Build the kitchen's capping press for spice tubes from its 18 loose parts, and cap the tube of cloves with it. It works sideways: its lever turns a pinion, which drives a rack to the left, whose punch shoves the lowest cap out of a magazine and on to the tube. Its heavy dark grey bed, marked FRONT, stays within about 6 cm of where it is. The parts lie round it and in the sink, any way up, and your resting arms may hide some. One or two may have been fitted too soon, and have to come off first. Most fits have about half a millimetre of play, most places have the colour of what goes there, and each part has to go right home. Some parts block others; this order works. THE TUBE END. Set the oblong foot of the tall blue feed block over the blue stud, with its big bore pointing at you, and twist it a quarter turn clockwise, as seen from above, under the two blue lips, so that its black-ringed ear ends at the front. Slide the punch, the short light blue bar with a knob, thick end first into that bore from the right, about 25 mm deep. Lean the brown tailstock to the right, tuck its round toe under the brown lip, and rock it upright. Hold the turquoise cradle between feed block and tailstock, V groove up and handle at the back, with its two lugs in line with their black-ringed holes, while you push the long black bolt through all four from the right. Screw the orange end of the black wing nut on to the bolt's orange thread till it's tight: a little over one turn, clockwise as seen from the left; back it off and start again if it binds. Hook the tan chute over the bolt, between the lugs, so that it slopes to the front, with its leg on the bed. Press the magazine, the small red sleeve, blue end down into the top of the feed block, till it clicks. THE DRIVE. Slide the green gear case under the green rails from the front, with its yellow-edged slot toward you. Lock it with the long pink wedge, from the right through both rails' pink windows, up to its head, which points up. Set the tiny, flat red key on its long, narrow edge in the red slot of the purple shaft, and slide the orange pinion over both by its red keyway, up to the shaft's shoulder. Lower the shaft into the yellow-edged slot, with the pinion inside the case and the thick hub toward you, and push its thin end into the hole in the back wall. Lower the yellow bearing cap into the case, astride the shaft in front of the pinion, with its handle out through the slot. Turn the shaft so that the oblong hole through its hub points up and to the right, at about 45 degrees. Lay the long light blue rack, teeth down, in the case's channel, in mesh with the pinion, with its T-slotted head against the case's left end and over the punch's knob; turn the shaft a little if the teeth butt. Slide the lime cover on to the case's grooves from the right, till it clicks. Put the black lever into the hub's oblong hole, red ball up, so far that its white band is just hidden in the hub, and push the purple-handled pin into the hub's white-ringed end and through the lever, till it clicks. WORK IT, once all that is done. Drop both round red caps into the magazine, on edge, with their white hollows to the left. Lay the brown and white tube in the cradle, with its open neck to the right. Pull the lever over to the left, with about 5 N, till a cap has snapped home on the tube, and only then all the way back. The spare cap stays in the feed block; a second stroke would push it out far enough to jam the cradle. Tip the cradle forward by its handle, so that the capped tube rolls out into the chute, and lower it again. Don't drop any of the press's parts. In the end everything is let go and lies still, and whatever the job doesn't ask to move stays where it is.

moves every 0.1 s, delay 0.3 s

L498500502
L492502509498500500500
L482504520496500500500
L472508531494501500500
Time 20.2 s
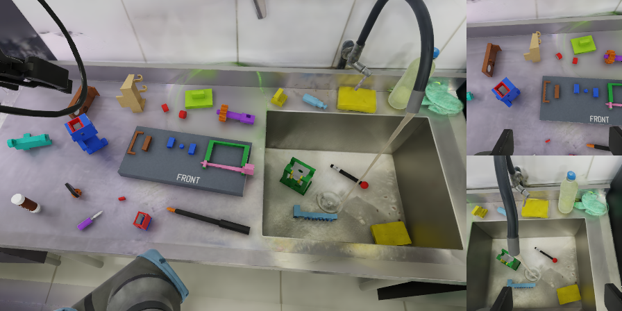C561 R597583319504587549600500492088 L417589334505589545599500489088

L463513541493501501500
L457521550492502501500
L453530558491501501500
L450541564490502501500
L449552568489502502500
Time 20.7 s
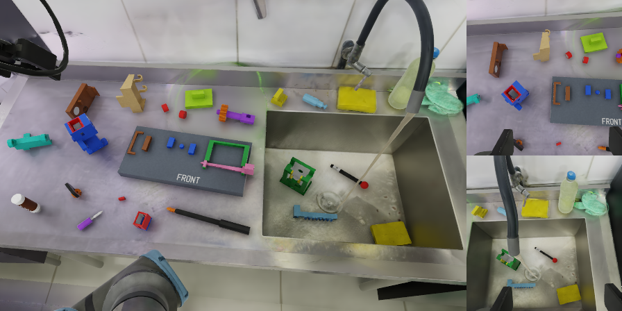C561 R597583319504587549600500492088 L405593349505593537599499488088

L450563570488503502500
L454573569488503502500
L458582566488503502500
L464588560489503502500
L470589554490502502500
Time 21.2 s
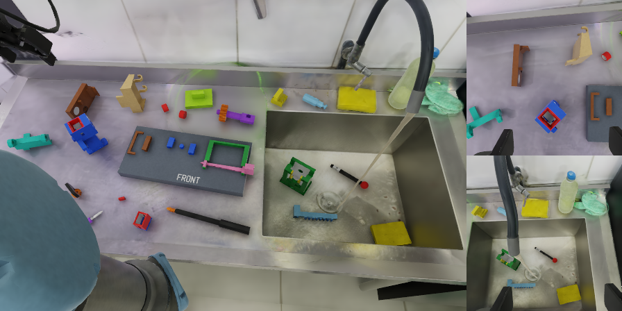C561 R597583319504587549600500492088 L382617379504598520599499485088

L476587546491502502500
L481580537492502502500
L487570528493503501500
L491554520495502501500
L496534512497501501500
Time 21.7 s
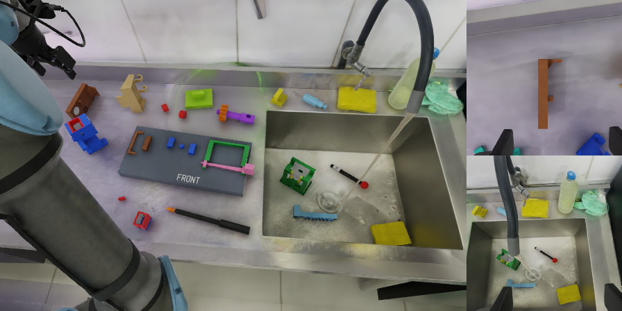C561 R597583319504587549600500492088 L369656402501600505598500481088

L498515505
L500504502
hold
hold
hold
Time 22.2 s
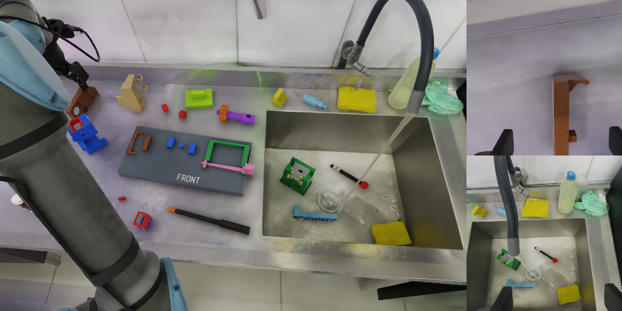C561 R597583319504587549600500492088 L367671407500600500598500480088

hold
L502506500500501500460
L504512499500501500460
L504517499500501500460
L502517499499500499470
L501516499499500499486
L501513499500500500493
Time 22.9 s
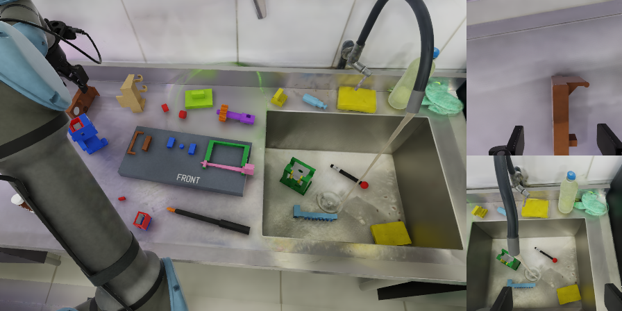C561 R597583319504587549600500492088 L368674407500600500598500479054

L500511499
L500511499
L500508499
L501506499
L501504499
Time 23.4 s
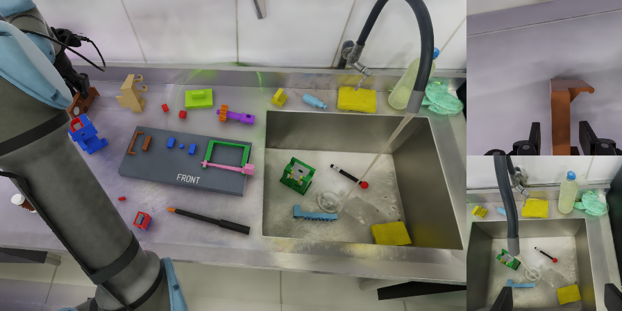C561 R597583319504587549600500492088 L368679407500600500598500479040

L501504499
L500503499499500499460
L500502499499500499460
L500501499499500499461
L499500500500500500478
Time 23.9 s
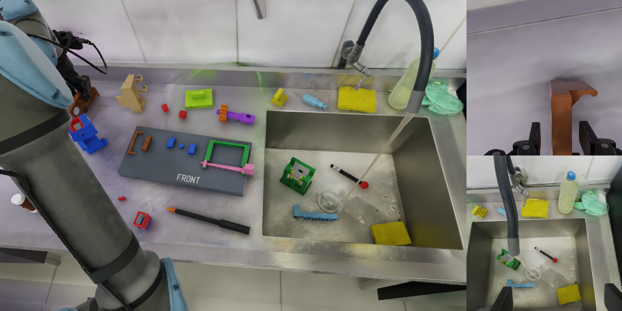C561 R597583319504587549600500492088 L368681407500600500598500479039

L499500500500500500483
L500500500500500500483
L500500500500500500483
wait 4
L500496500
L500492500
L500486500
L500482500
L500485500
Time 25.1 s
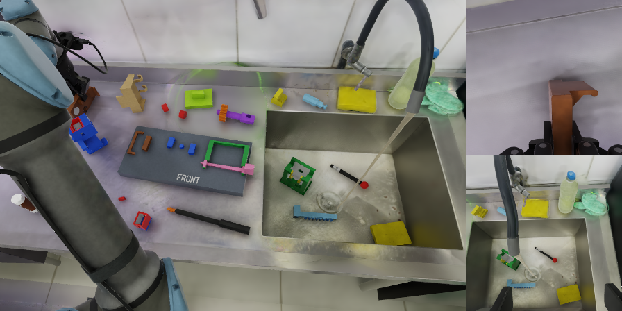C561 R597583319504587549600500492088 L368681407501600499598499479017

L499487501
L499488501
L499490501
L500494500
L500497501
